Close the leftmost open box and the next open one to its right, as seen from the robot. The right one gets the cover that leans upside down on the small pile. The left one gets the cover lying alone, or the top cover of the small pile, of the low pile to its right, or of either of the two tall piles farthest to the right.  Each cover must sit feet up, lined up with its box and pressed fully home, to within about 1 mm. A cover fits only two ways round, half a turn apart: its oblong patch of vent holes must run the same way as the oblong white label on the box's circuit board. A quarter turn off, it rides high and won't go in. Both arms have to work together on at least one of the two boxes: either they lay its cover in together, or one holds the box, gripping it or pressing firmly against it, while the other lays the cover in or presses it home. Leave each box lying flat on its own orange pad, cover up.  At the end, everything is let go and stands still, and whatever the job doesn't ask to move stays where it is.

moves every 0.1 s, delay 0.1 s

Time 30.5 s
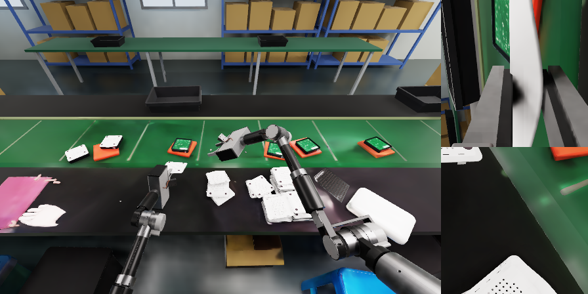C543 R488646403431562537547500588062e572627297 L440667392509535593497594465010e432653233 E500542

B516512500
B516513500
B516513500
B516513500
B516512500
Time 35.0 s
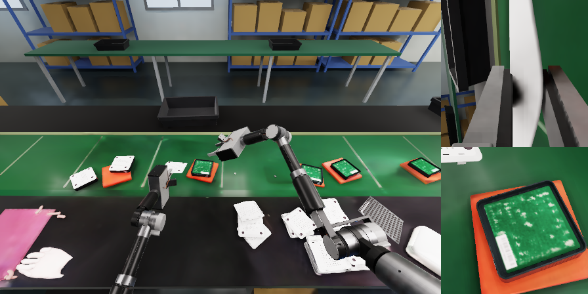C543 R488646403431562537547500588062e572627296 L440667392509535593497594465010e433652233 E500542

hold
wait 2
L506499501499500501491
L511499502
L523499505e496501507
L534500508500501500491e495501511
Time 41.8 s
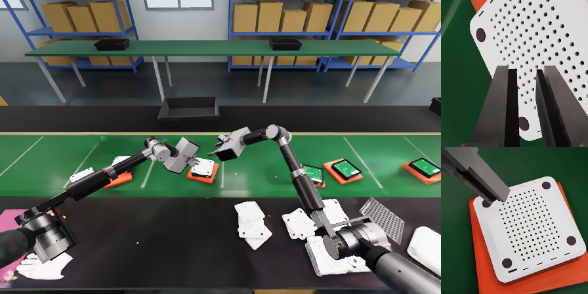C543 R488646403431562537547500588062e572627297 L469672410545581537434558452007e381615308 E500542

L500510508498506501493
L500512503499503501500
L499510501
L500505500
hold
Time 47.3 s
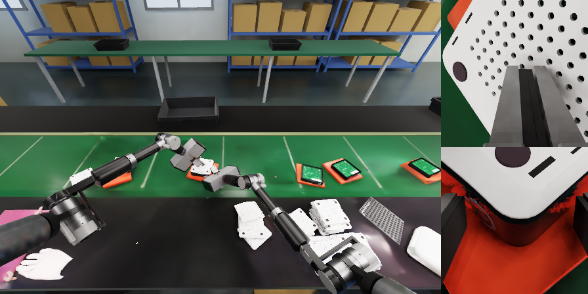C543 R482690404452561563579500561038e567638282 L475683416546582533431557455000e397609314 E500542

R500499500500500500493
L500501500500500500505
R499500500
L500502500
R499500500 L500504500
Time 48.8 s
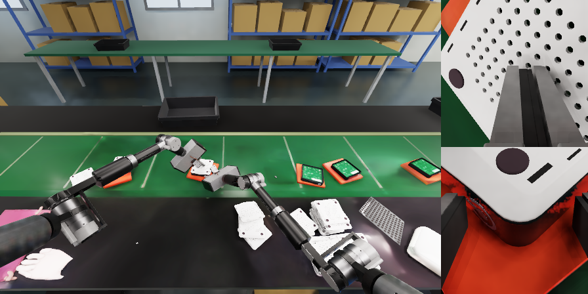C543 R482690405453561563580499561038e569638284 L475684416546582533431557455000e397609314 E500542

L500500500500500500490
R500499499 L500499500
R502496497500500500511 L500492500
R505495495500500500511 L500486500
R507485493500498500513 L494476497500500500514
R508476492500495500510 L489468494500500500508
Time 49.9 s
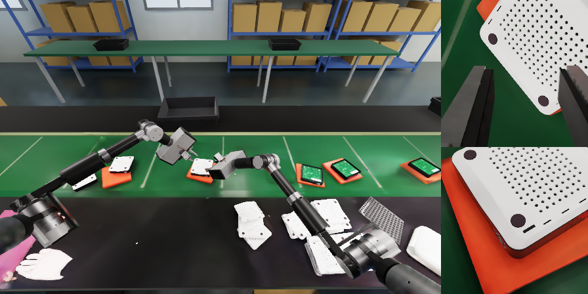C543 R486666401439562549563500578058e581635291 L464661407546583532431556455024e378609312 E500542

R507448507501485500500 L488481495e490502495
R505462506501490500500 L495490497
R503476504501495500500 L499497500
R502490501
R501497501e496499499
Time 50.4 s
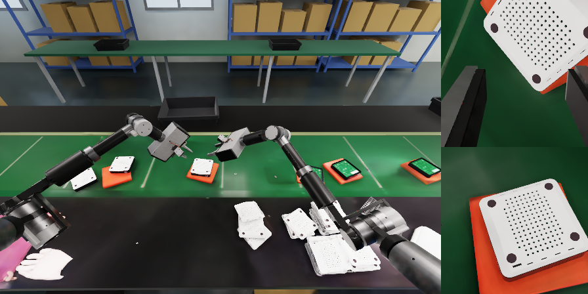C543 R488646403430561537546499589058e584626302 L460654405546582532430557456029e373608310 E500542

Re495501498
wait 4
B500497500
B499492500
B497487500
B496483500
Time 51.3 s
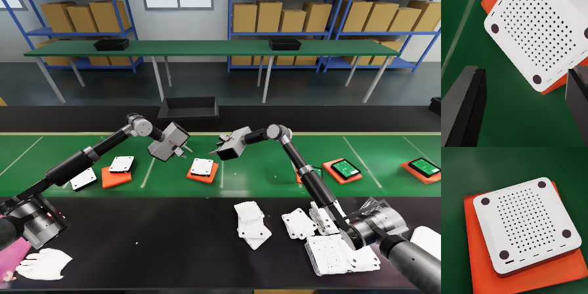C543 R489646404431561538547499588058e584625302 L460654405546582532431557456029e374608310 E500542

B495481500
B495481500
B495481500
B495481500
B495481500
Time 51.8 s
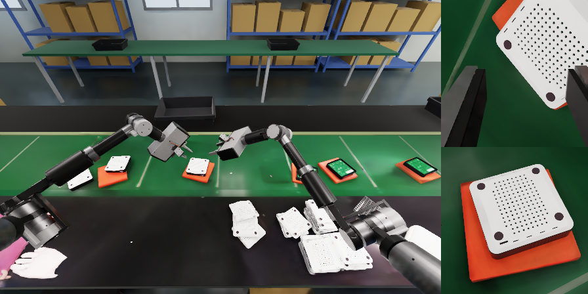C543 R489646404431561538547499588058e584625302 L460654405546582532431557456029e373608310 E500542

B494481500
B494481500
B494481500
B494481500
B495481500
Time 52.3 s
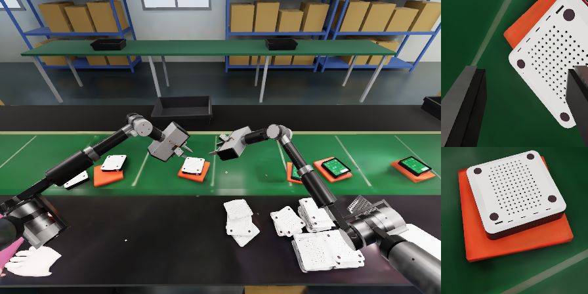C543 R489646404431561538547499588058e584625302 L460654405546582532431557456029e373608310 E500542

B495481500
B495481500
B494481500
B494481500
B494481500
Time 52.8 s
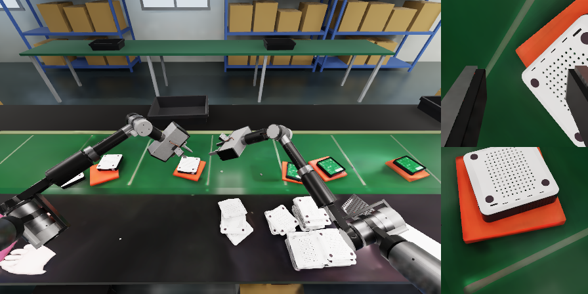C543 R489646404431561538547499588058e584625302 L460654405546582532431557456029e373608310 E500542

B494481500
B495481500
B495481500
B495481500
B494481500
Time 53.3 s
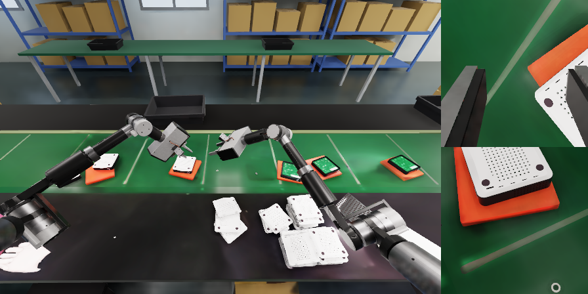C543 R489646404431561538547499588058e584625302 L460654405546582532431557456029e373608310 E500542

B494481500
B494481500
B494481500
B495481500
B495481500
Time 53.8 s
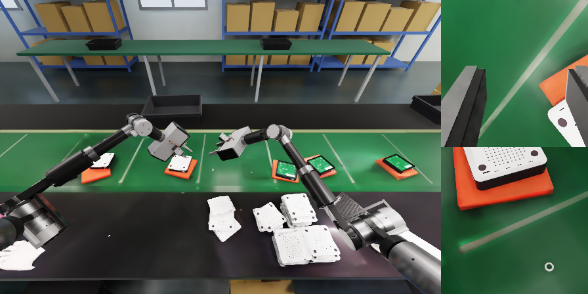C543 R489646404431561538547499588058e584625302 L460654405546582532431557456029e373608310 E500542

B495481500
B495481500
B494481500
B494481500
B494481500
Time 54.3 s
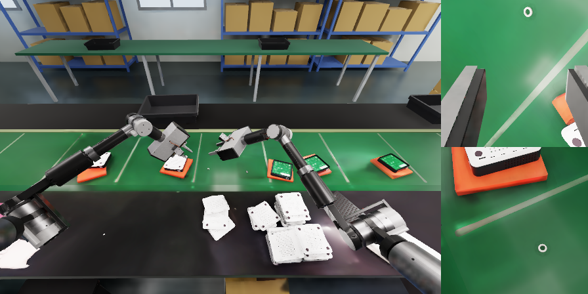C543 R489646404431561538547499588058e584625302 L460654405546582532431557456029e373608310 E500542

B494481500
B495481500
B495481500
B495481500
B494481500
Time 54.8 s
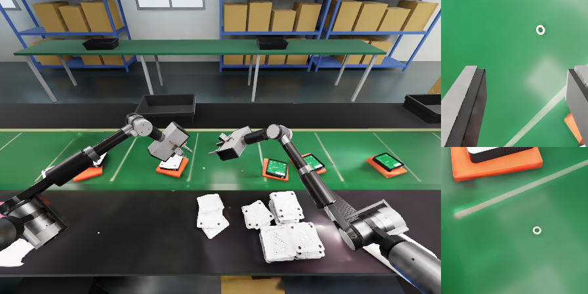C543 R489646404431561538547499588058e584625302 L460654405546582532431557456029e373608310 E500542

B494481500
B494481500
B494481500
B496486500
B497490500
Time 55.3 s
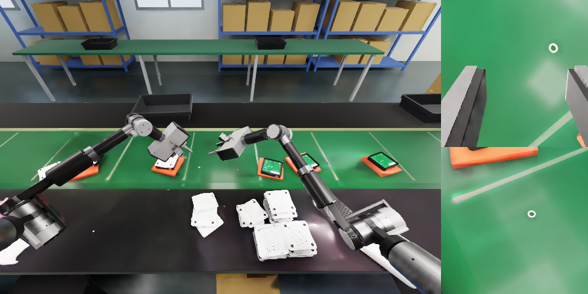C543 R489646404431561538547499588058e583625302 L460654405546582532431557456029e373608310 E500542

B498495500
hold
hold
hold
R498502494501499498500 L500500497499498499500
R497505488503498496500 L501500494497495498500
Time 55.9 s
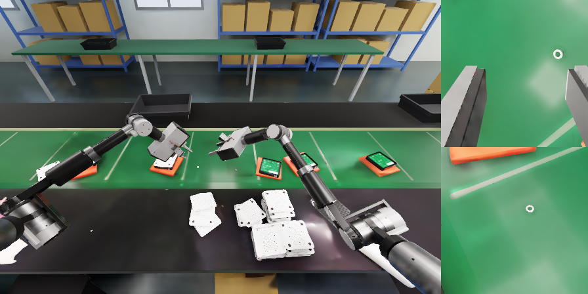C543 R489646403431562538546498589058e584627301 L460654404547582532432557454029e373609310 E500542

R493510476506497491495 L502501488493491497500
R490514465508495487495 L503502483491488495500
R487517454510493484490 L505502478488484494500
R485519448512493482491 L505503474486481493500
R484520446512492481489e493517479 L506502474486481492500
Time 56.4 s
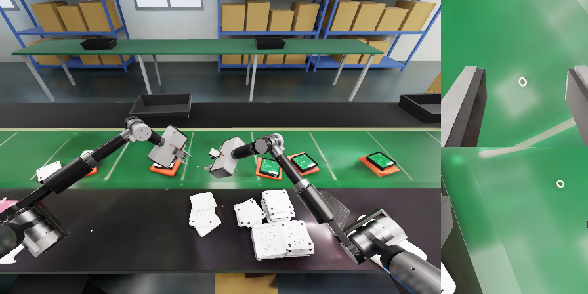C543 R483653383445571543533472590048e584633295 L462655395546584529454551427029e373614306 E500542

R484520446512492481491e490515480 L506503473485481492500
R483520446512492482490 L506502474486481493500
R482519445512492482491 L506502475486482493500
R484517452511493484491 L506502474486481493500
R486514458509494486493 L505502474486480493500
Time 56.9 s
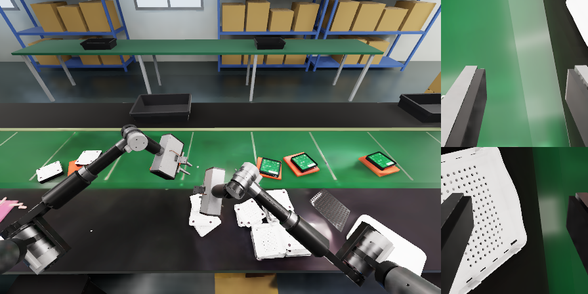C543 R476665355465577554506444583030e580639286 L464656381548584524493530405029e374624299 E500542

R491510471506496490495 L506502473486481492495
R493506482504497495500 L506502473486481492495e511523479
R497503492502499498500 L505502477487484493500e512521481
L505502480489486494500
Re495503493 L503502487493490496500
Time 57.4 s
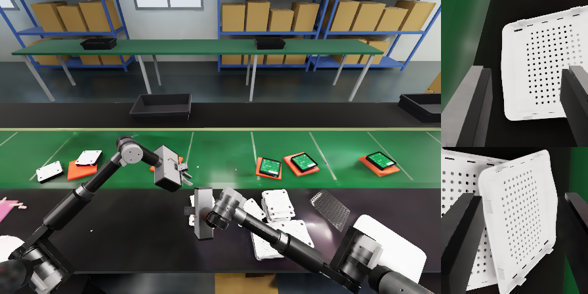C543 R473668347471576558497439579026e577641283 L467657368552583520529505405025e378633291 E500542

Re495504492 L503501492496495498500
L501500496
hold
hold
hold
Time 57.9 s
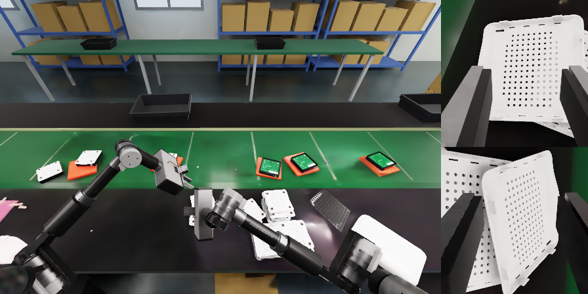C543 R473668347470576558497439579026e577642281 L468657365553583519534501406025e379635288 E500542

R502501501502499499500 L501504503
R504504501505499498500 L502509506
R509509502510499497500 L504519512500501500491
R513513503515499496500 L505527518500501500491
R514518505515499495500e513518471 L507535523500501500490
R513521505514498495500e510519465 L509540526500501500492
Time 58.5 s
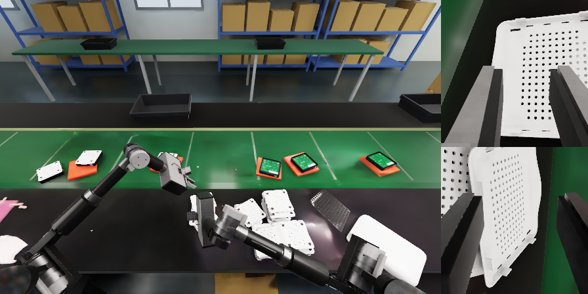C543 R476671348473565571492425566026e581645278 L470667372553582519533501405013e382635289 E500542

R509520503508499497495 L507539522
R505517504504500498495 L506536518
R502510505e495508478 L505527511499501500492
R500507503e491509474 L503520505499501500492
R501505499 L501512502
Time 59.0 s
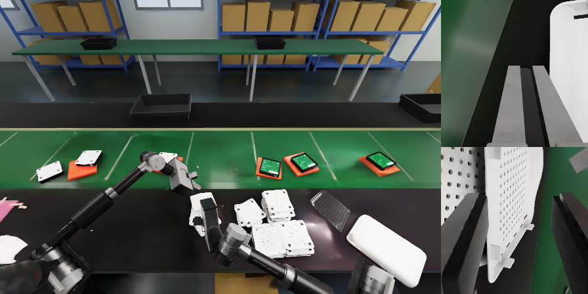C543 R480680352475557578488418556023e584651267 L473686382553583518531500405000e388635292 E500542

L501506499
L500503499
Re497502491
Re497502491
hold
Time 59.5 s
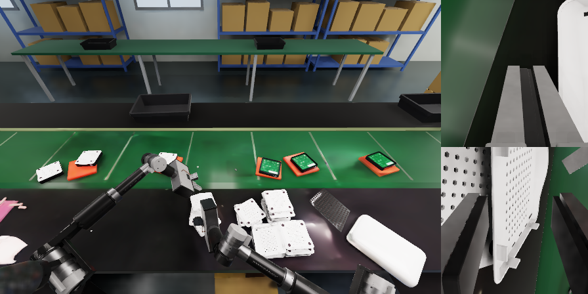C543 R480680351475557578488418556023e582652263 L473688382554583518531500405000e389635292 E500542

hold
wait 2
R500501502 L501501500
R499502503 L501503499
R498504504 L501505498
R498505506e494502491 L500508497
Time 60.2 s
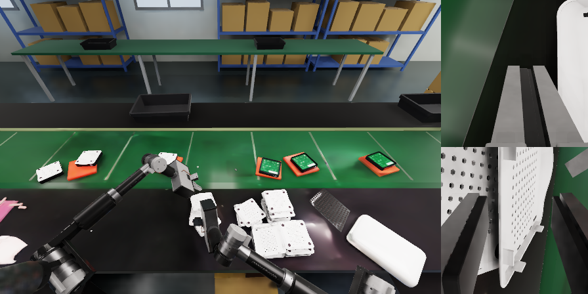C543 R480681352475558578488418557023e581652262 L473689382554582518531500405000e389635291 E500542

R498505506e493502490 L501507496
R498505505 L501504496
R498503505 L500501498
R498502506 L501500499
R498500506501499500500
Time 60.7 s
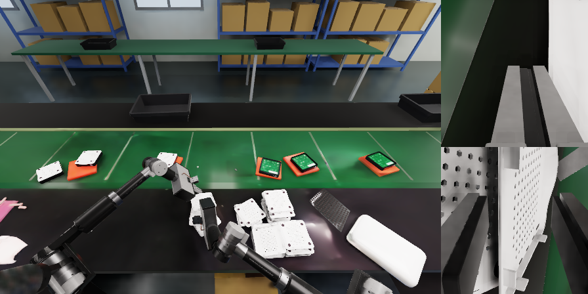C543 R479684355475558578488418556023e579652261 L473692380554583518531500405000e389636290 E500542

R498499506e496499498
R498498506500499499500e494499499
R498498506500499498500
R497497508501498497500
R497496508501498497500
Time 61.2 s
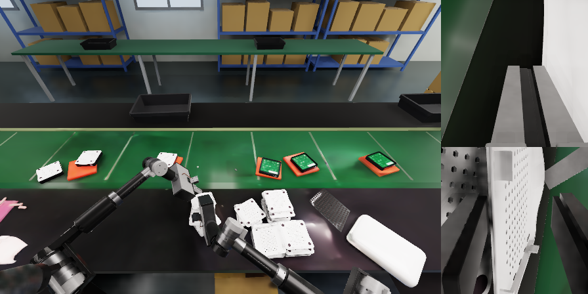C543 R477683359474557578485418555023e577651262 L473692380553583518531500405000e389636290 E500542

R498496506501499498500
R498497505501499498500
R499499503500499499478
R499499501500499500478
R500499500500500500492
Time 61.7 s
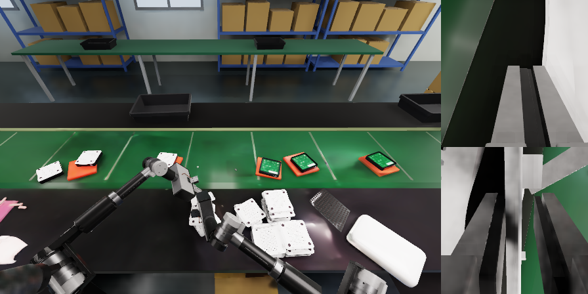C543 R476682361474557578482418554010e576650265 L473692380553583518531500405000e389636290 E500542

R500500500500500500492
R500500500500500500492
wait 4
L499497502
R500499500 L498495504
R500493500 L494486508
R500488500 L491476511
R502481499500502503492 L489464513501500500514
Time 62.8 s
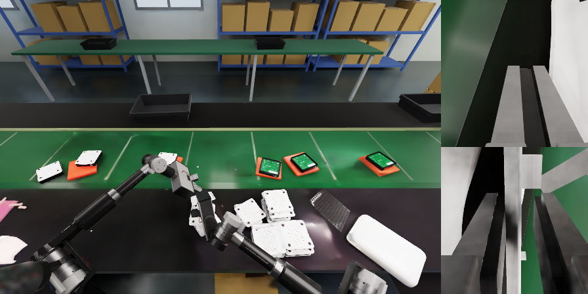C543 R477680361474557578481418554009e576650264 L472686383554583517531500405000e388634293 E500542

R504475498499505506492 L486456513501501499506
R508475495498512513492 L495453514501503496504
R512477493497517519492 L504452515502504495506
R515481490496521524492 L517452517502506492519
R518482489496524528492 L528453518502509489518
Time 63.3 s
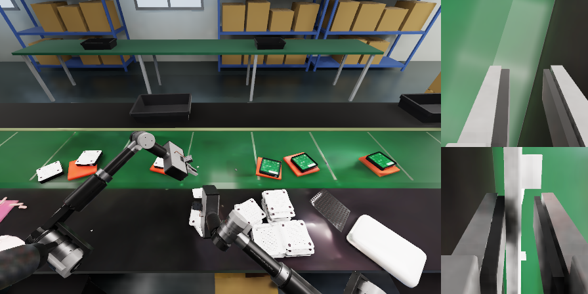C543 R482667359479553582520420557009e573652256 L472662390562577515524500403026e388625301 E500542

R518484487496524528492e493504473 L531456517503509488522
R518486489496524528492e493502478 L532457517503509488518e525477519
R518487492497523528492 L526465513502507491513
R518489492498523529492 L520472510501505493510
R518492493499523529492 L511485506501503496500
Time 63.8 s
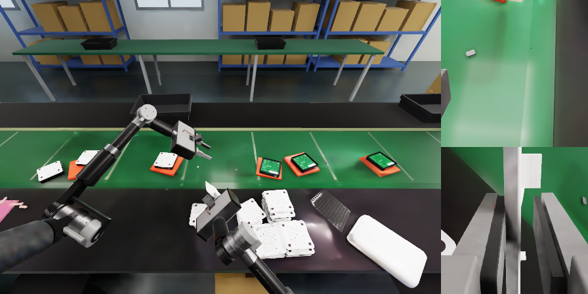C543 R492659354489550586576449540009e568654242 L486643397576565508510500400057e396615310 E500542

R518494494499522529492e497500484 L505493503
R518495496500522529492e501501491 L502498501
R518493499501522529492
R519498500502522529492
R519501502503522530492e500500493
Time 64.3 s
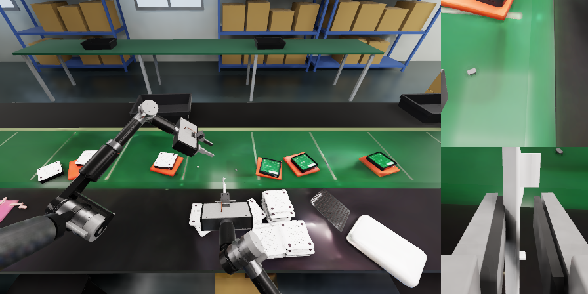C543 R503655353501544590600508495009e564654230 L488641398577563507508501400058e398612312 E500542

R518503503503521530492e505502501 L501500500
R519502507505521529492 L503500499
R519504507504521529492 L511502498
R519506506503521529492e498499504 L518504498
R519504509502522529492e498499514 L525506496
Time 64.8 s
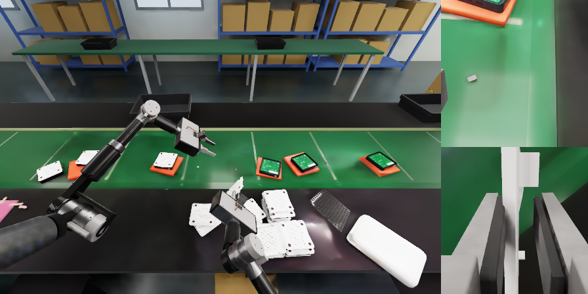C543 R513657356513543589567563460009e561652228 L493641398578563507508501400058e401612312 E500542

R518501512502522529492 L529507496
R520503513500523529492 L531507495e514495503
R518503512499523529492e493496521 L532507495e513494503
R516502511500520526492e503500527 L527507495
R515500513501517522492 L524505496
